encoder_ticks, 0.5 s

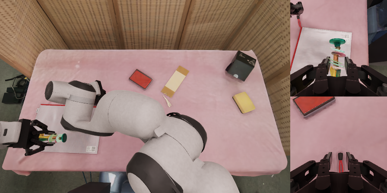R joints 26 54 30 -82 -54 104 99, 515 168 48, 21 -48 -85, -93 -36 -2, 30. L joints 8 -20 29 -160 -18 127 86, 294 365 168, 5 -46 -88, -99 -11 0, 31. Camera 237 -19 870, 35 0 -94, 4 -100 2
2348,2662,2389,1120,1429,3230,3178,30,2143,1820,2379,226,1839,3494,3030,31

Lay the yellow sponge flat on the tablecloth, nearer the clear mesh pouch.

2201,2480,2405,920,1536,3287,3190,85,2143,1820,2379,226,1839,3494,3030,31
